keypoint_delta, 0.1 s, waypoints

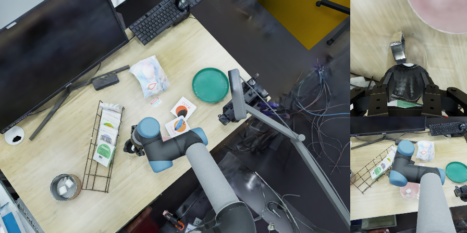R -169 1263 162, -29 95 -9, 27 -1 -96, 34. Camera 1372, 1 98 22, 100 -1 0

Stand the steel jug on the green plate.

R550510515438469486442469478
